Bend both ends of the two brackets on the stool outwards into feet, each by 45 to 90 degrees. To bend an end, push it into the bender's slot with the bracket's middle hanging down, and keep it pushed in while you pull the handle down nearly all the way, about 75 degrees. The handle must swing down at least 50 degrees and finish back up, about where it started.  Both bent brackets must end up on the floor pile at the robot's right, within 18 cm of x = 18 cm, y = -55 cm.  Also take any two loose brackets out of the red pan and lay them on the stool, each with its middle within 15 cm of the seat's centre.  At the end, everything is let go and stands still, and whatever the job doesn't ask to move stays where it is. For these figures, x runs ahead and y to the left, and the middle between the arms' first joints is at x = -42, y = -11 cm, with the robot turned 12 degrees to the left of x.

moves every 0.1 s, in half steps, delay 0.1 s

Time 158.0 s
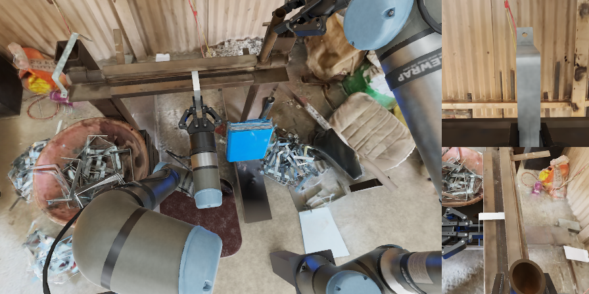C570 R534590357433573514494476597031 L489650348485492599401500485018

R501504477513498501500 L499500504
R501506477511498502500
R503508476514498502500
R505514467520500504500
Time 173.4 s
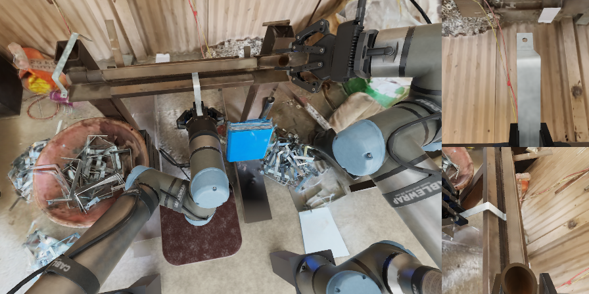C570 R536598341429558540496440580031 L491646339486547587401500485018

R496480526481502497500 L502480491481500497490
R500486518487500499500 L500486494490500499490
R500488518489500498500 L501486493491500498490
R500486521486500498500 L501486493487500497490
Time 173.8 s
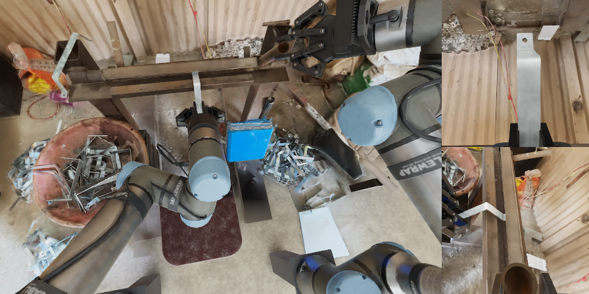C570 R536595345430563533495449586031 L491644337487555582401500485018

R496482529480502496500 L502480489481500497490
R497484527480500498500 L501480490481500497490
R500488518487500499500 L501484493489500498490
R498490517490500499500 L500486494490500496490
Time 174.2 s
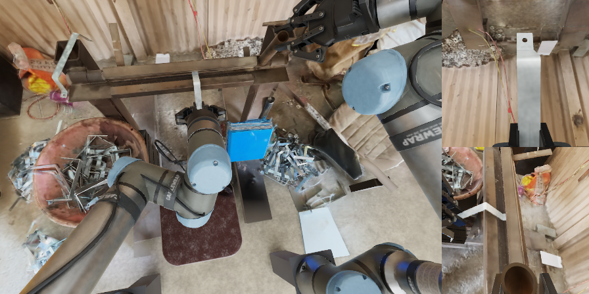C570 R535593350431568526494459591031 L491642336488564576401500485018

R498492517489500498500 L501486493489500498490
R499490523486500498500 L502484491486500498490
R498492520486500498500 L502484491489500498490
R500492518489500498500 L501486493491500498490
